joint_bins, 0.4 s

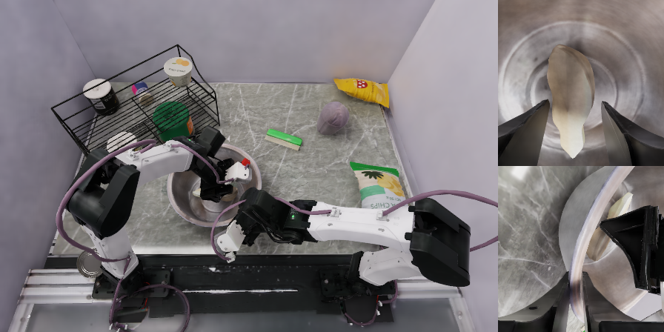R joints 66 81 44 -13 -2 -71, 169 12 101, 24 61 -76, 59 53 61, 15. L joints -33 104 65 -37 25 54, 270 78 42, -6 -47 -88, -100 2 5, 58. Camera -123 8 861, 51 -2 -86, -1 -100 2

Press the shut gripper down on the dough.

128 128 128 128 128 128 20 126 125 138 119 126 127 172
